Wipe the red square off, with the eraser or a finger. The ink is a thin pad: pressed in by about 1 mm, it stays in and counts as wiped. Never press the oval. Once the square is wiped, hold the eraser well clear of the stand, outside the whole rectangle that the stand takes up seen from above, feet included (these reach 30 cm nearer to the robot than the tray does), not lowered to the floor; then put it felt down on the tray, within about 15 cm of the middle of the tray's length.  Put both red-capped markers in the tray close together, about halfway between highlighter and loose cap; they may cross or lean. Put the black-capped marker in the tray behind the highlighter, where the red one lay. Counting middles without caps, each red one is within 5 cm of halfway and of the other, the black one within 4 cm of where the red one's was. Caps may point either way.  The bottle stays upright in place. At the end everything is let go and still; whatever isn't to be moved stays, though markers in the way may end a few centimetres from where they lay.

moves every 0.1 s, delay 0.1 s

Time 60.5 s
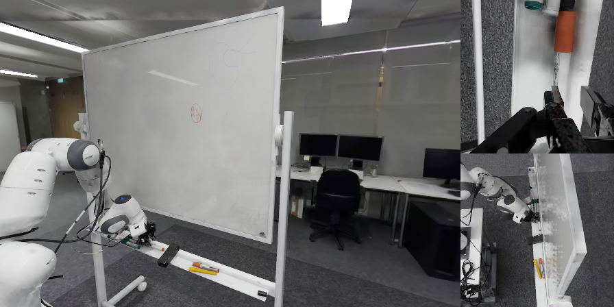C509 R396669512519588543534453581025e362531422

R504509509502503500500
R504508508
R504507507
R504507506
R504507505
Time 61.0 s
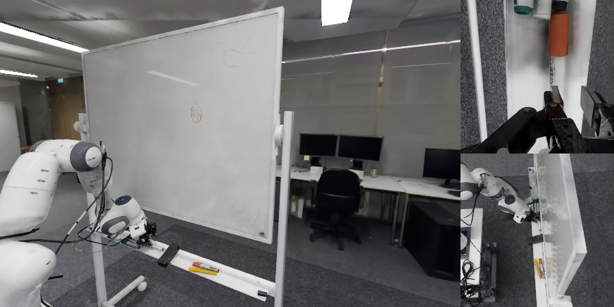C509 R397670514520588544537452579025e363533424

R504506504
R502504503
R501501502
hold
R499498499
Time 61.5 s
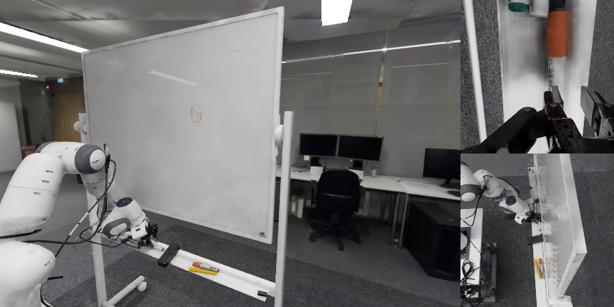C509 R398672515521587544538451579025e364535426

R499498499
R499498498
R500498498
R500498498
R500498498
R500498498
R500498498
R500505499
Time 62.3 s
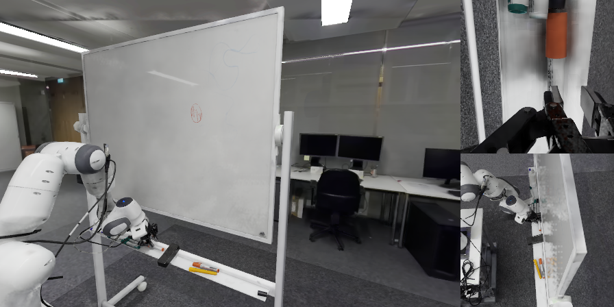C509 R398672515521587544537451579025e364535426

R500511500499501500500
R500514500
R500516500
R500516500
R500514501
R500512502
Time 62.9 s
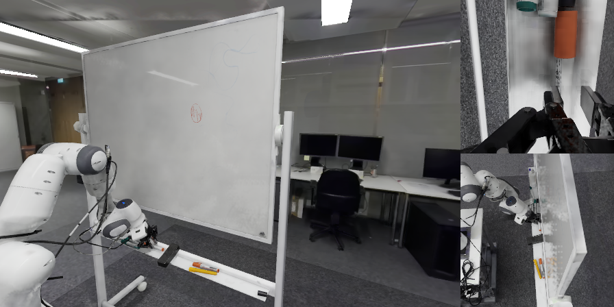C509 R398675514521588543538452579025e365536427

R500511502
R500510502
R499510502
R499510503
R499510503
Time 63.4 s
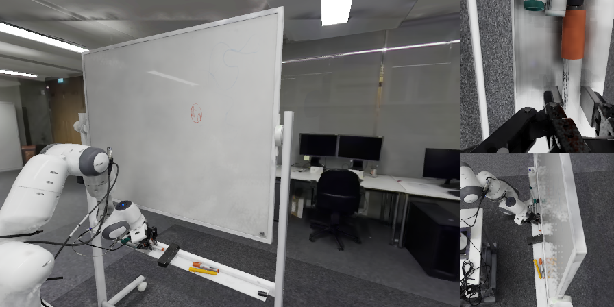C509 R397676513521588543538452579025e366537428

R500509503
R500509503
R500508503
R500508503
R500508503
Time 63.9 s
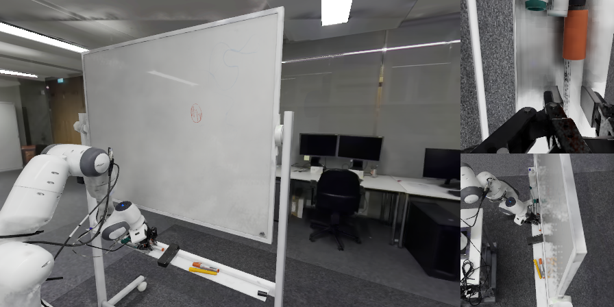C509 R397677513521588543538452579025e366538428

R500508503
R499508503
R499507502
R499506501
R498504499
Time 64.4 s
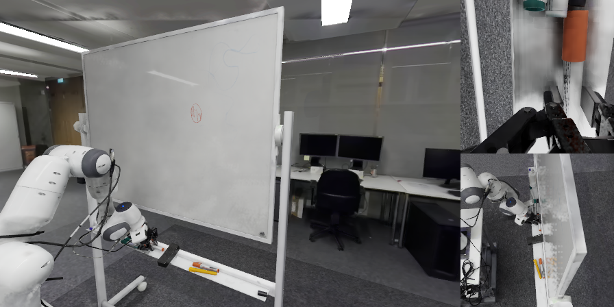C509 R398678514522587544537451579026e367539429

R498504499
R498504499
R498504499
R498504499
R498504499
R498504499
R498504499
R498504499
R498504499
R498504499500500501475
R498504499500500501475
R498505498499500501477
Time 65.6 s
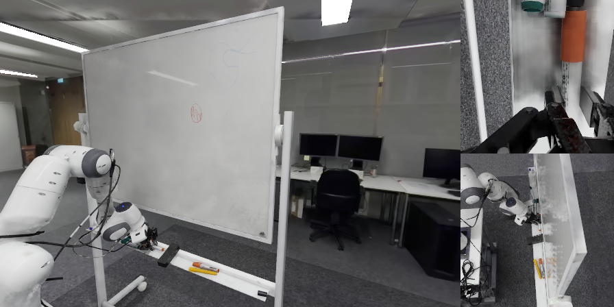C509 R398678515522587544538451578022e367539429

R498505497499500501480
R499499497498500501480
R500493497498500501480
R500482494497500501490
R500470492496500502490
R497454483496500504490
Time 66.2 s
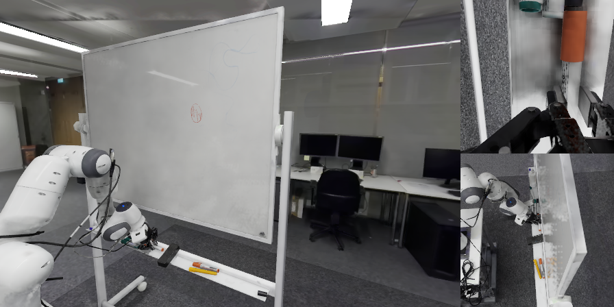C509 R398677514522588543538452579020e366538428

R493439476497499505490
R498438469498499506490
R505445461498499508490
R525462454497500509490
R545476451496499509490
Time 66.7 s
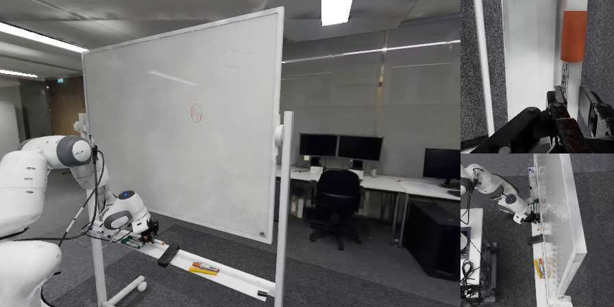C509 R402664509519590539540456581020e357529419

R562484449495498509490
R572488450496498509490
R574488454496498509490
R573487460497498508490
R573487466499497507490
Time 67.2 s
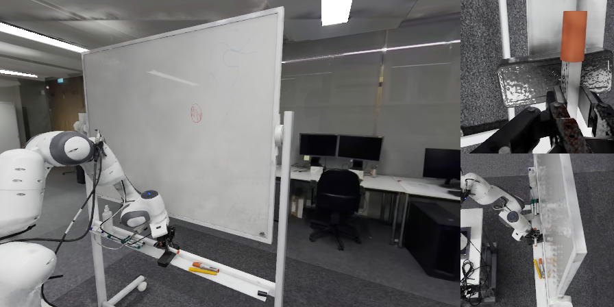C509 R429664489512594531544467583020e367525411

R574490469499497505490
R577495471500497503490
R580499472500497502490
R582502474501497501490
R584503475501497501490
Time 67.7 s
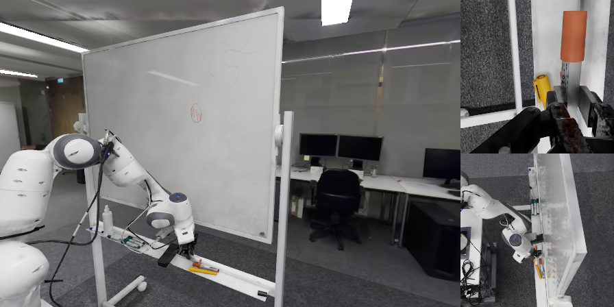C509 R459663474508596528546472584020e379528410

R585503477
R586502478502498500490
R582501481502498499490
R578500484502497498490
R563502492502497497490
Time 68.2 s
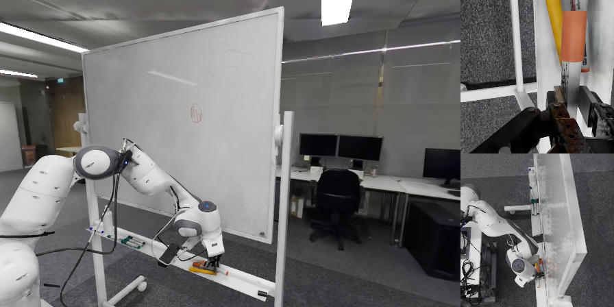C509 R490667459509596526546473585020e394537413

R551503499501497497490
R536503506501497497490
R526502511501497497490
R516497512502497498490
R510491511503497498490
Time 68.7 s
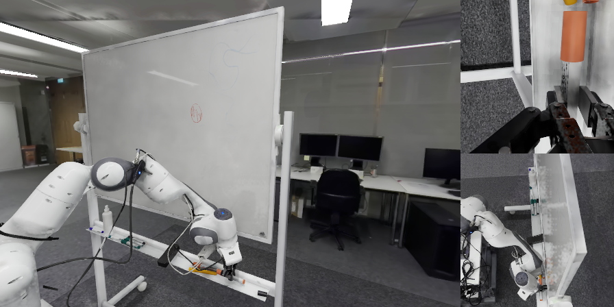C509 R505673455512596524544474586020e403546415

R507486509503498499490
R505483509503498499490
R504483508503498499490
R503483508503498499490
R502485506503498499490
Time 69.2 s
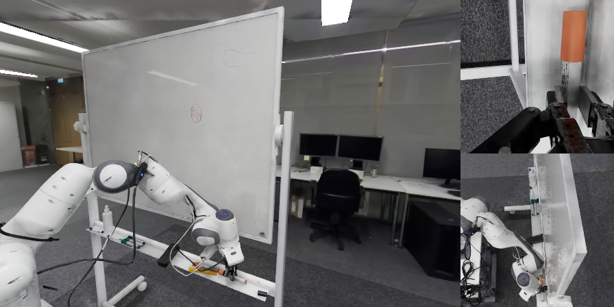C509 R507674456513596524543473586020e404548416

R499489504
R496492502
R495495501
R495497500
R496500499
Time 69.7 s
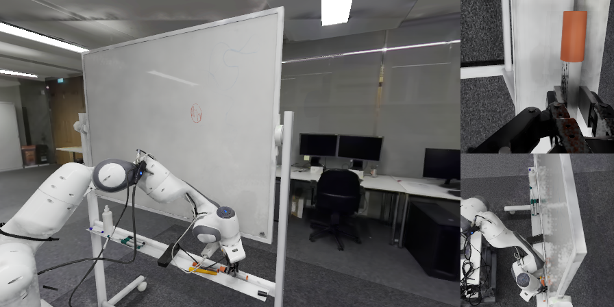C509 R509671458513596526541470586020e404547416

R496501498
R496502497
R497501497
R499500498
hold
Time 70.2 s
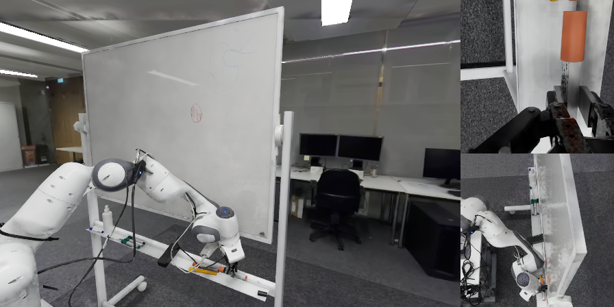C509 R507671458512596526542471586020e403547416

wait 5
R502503500
R503505501
R504509501
R505513501
R505516501
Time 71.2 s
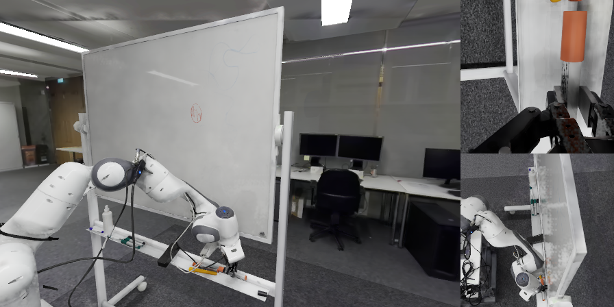C509 R507671458512596526542471586020e403547416

R505519501
R506519502
R506517503
R507514503
R507511504
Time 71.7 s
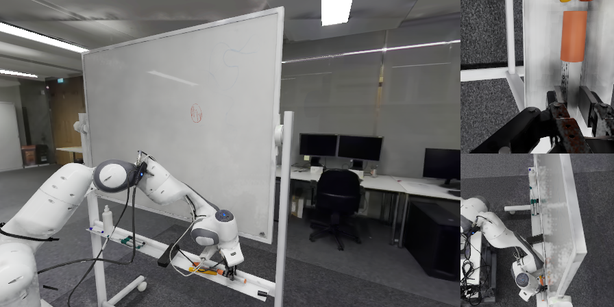C509 R506674457512596526542472586020e404548417

R508509504
R508508504
R508507504501501500514
R508507504501501500505
R508506504501501500505
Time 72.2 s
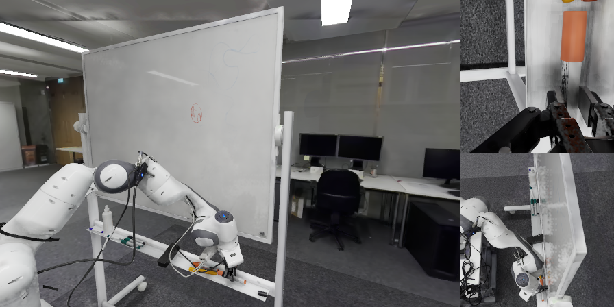C509 R506675457512596526542472586020e404549417

R507505503501501500505
R505497501
R502490498
R496477496
R491467493
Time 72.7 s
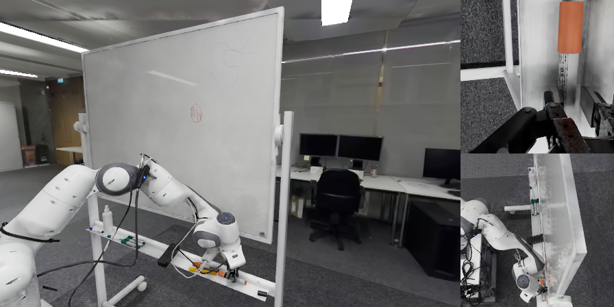C509 R509676457513596527542470586025e406550416

R478468499499499501500
R464472504499498501500
R441482514499497502500
R425490523498496502500
R414495530499495502500
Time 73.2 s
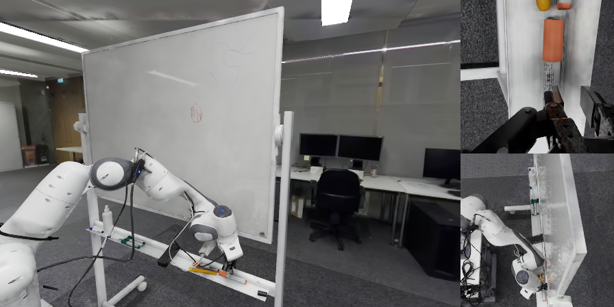C509 R504669462514595529539468586025e401545416

R409496533499495501500
R417500529500496501500
R427502523
R446503512500499501500
R462503503
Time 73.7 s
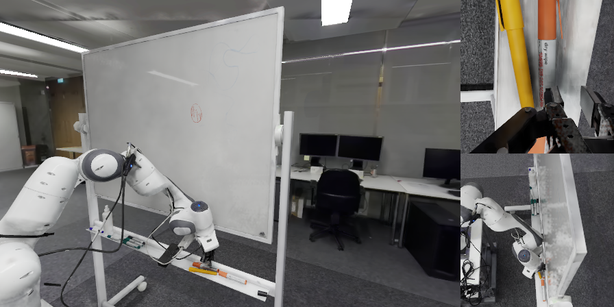C509 R478672478512595530533468589025e391539419

R476499496
R484495492
R488493491
R488493491
R488493491
R488493491
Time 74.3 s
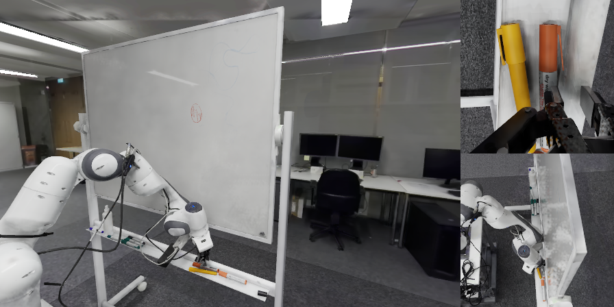C509 R474674480512595529532468589025e389539419

R489494492
R491494495
R495496498
R498499499
hold
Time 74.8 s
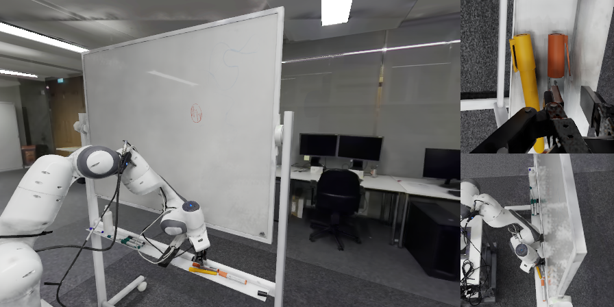C509 R470672478511595530534468589025e388536417

R503502500
R503502500
R503502501
R502503501
R502503502
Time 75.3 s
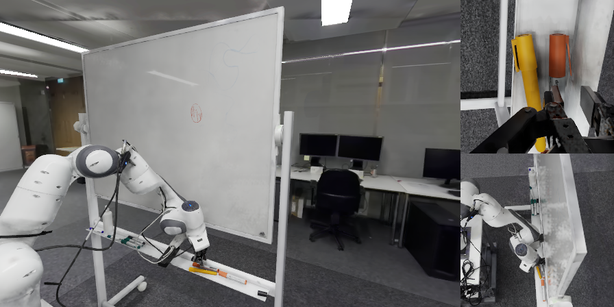C509 R470672477511595529534469589025e387536417

R502503502
R502503501
R502503501
R502503496500498500527
R501504491500497500527
R500505482500495500525
R498506472500494500515
R496508469500494500505
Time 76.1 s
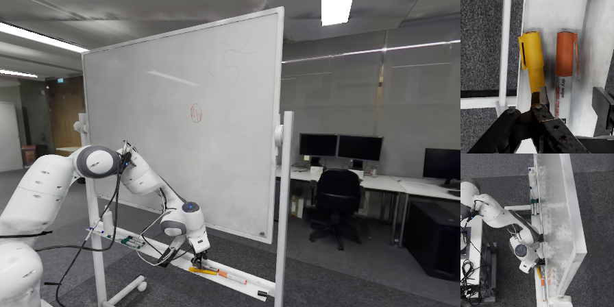C509 R470673475511595528532470590050e388536417

R494508470501494500500
R493509481502495500500
R493510490502496500500
R494510497502497500500
R495511500
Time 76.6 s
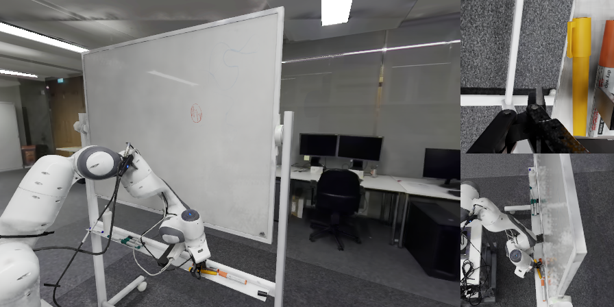C509 R470678466509596528528470591052e391536415

R496509500
R498505500
R498502499502501500500
R498499499502503500500
R496499497502508500500
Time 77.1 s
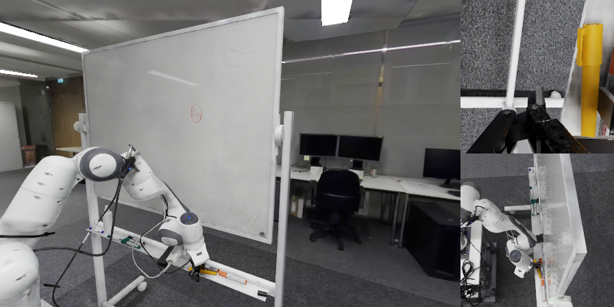C509 R469681466509596528528470591052e392538416

R493499494501512500500
R491499494501512500500
R489498494501511500500
R490497497501507500500
R491496498501504500500
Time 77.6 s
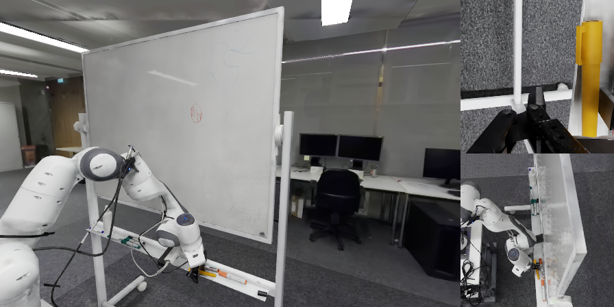C509 R469681464513595527539470587052e391538417

R493489499
R494483500
R495471501
R495460501
R499462510501497501473
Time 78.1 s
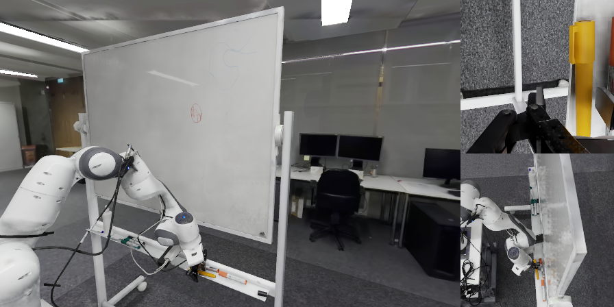C509 R469679465515595526541470586052e390537416

R501468518502494503473
R504481524501492504475
R509491527501491504486
R510501523501492503500
R509509519500494502500
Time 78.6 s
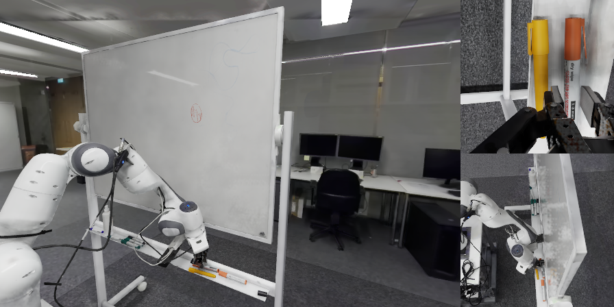C509 R472670472513595529535468588025e387534415

R506511511499495502500
R503509507499496502500
R501505505500496502500
R499501504501497502500
R499500504501497503500
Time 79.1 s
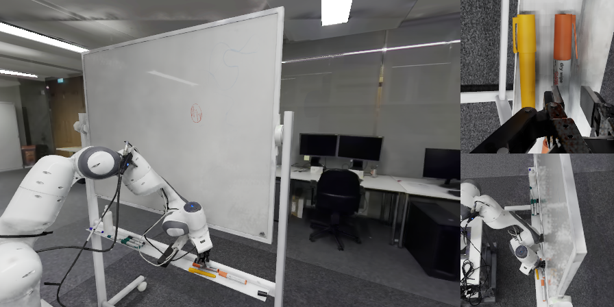C509 R474672475513595528533469589025e389537418

R498499503501497503500
R499499502501497502500
hold
hold
hold
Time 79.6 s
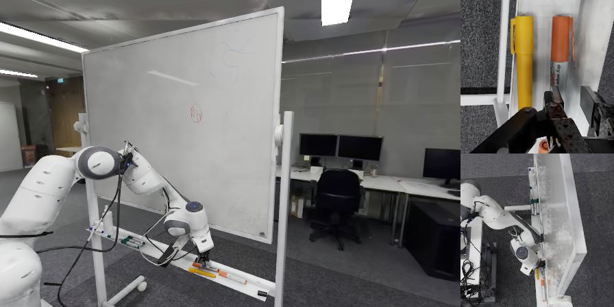C509 R474672476511595529531469590025e389537417

hold
hold
hold
hold
hold
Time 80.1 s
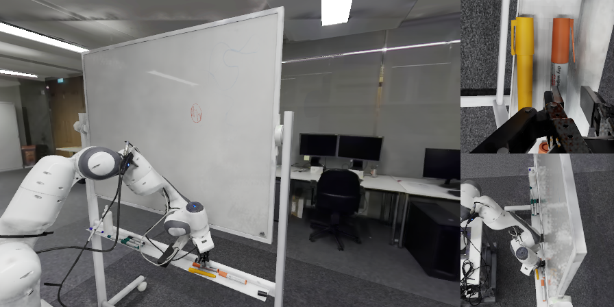C509 R474672476510595529531469590025e390537417

hold
R501504499
R501509499
R501513500
R501516500
R502515501
R504513501
R505510501
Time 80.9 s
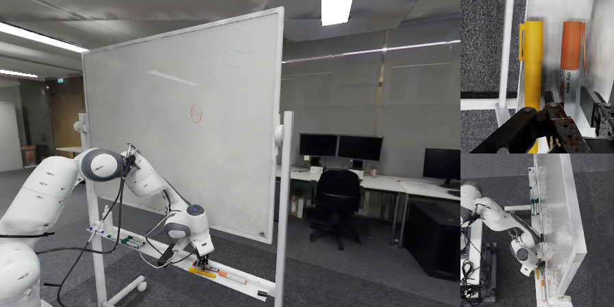C509 R473676475508596529531470590025e391539418

R505509501501502498500
R505506501501502497500
R504504501501502497500
R504503501501502497500
R504503501
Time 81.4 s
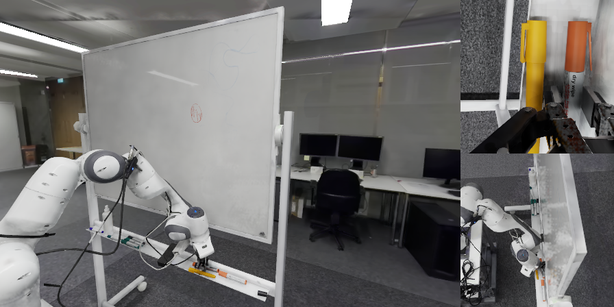C509 R473678475508595529531470590025e392540418

R504503500
R504503500
R503503500
R501503500
R500503499
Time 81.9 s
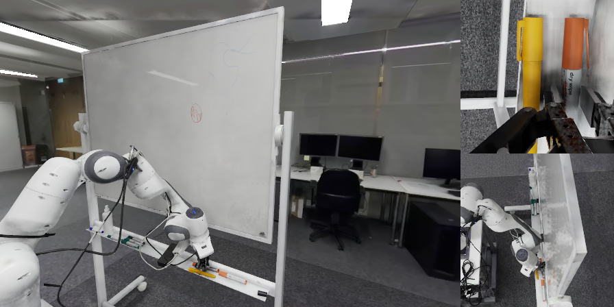C509 R474678476510595530532469590025e392540419

R500503499
R500503499
R500503499
R500503499
R500503499
R500503499
R500503499
R500503499499500500475
R500503499499500500475
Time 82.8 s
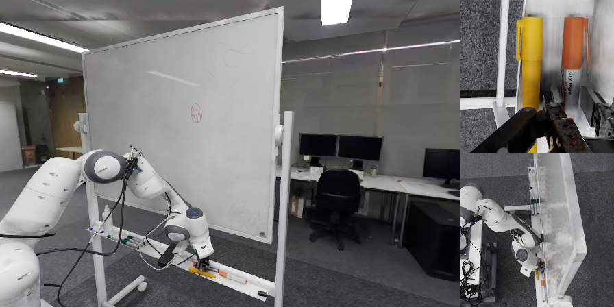C509 R474678476510595530532468589024e392540419

R499503499499500500477
R499502499499499500483
R499495499499499500483
R499488498499499500483
R499474497
R499460496
R507457489498502502490
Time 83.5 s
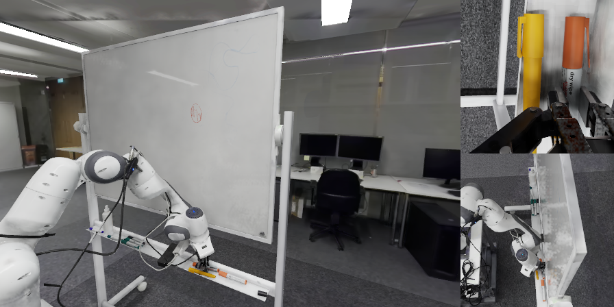C509 R475678475511595529530469590017e392540419

R512458482498504504490
R528468467496506506490
R543477456493508507490
R551485452492509507490
R555492454492509507490
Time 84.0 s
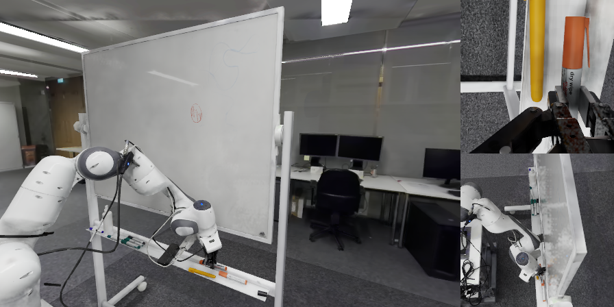C509 R485669466511597523535474590017e392538416

R547500465493507505490
R538505475495505504490
R527508486497503504490
R519508492498502504490
R512502496499501503490
